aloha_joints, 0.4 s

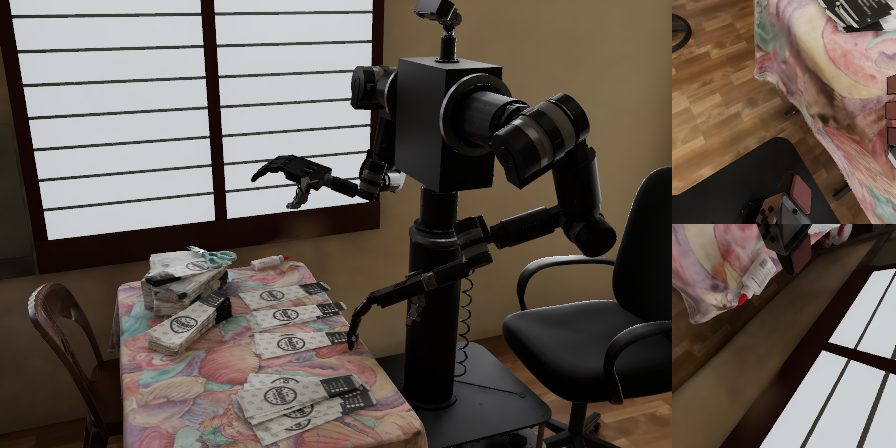R joints 95 -78 -132 -109 -90 86 63, 353 -473 239, 93 1 -38, 1 -100 0, 117, tips -37 84 168, 68 210 227, 65 238 202, 65 258 170. L joints 117 102 103 98 143 13 75, 216 204 37, -4 -68 -74, -83 -39 40, 117, tips -32 -92 164, 55 -216 210, 50 -244 186, 47 -261 153. Camera 947 1677 957, -32 -88 -34, -94 34 0
[2.051, 1.774, 1.797, 1.711, 2.501, 0.226, 1.302, 0.96, -0.032, -0.092, 0.164, 0.055, -0.216, 0.210, 0.050, -0.244, 0.186, 0.047, -0.261, 0.153, 1.659, -1.366, -2.312, -1.895, -1.579, 1.507, 1.095, 1.00, -0.037, 0.084, 0.168, 0.068, 0.210, 0.227, 0.065, 0.238, 0.202, 0.065, 0.258, 0.170]

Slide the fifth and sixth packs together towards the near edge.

[2.063, 1.822, 1.818, 1.674, 2.513, 0.183, 1.323, 0.96, -0.033, -0.092, 0.163, 0.054, -0.217, 0.211, 0.049, -0.244, 0.186, 0.046, -0.261, 0.153, 1.659, -1.366, -2.312, -1.895, -1.579, 1.507, 1.095, 1.00, -0.037, 0.085, 0.167, 0.068, 0.210, 0.227, 0.065, 0.238, 0.202, 0.065, 0.257, 0.170]
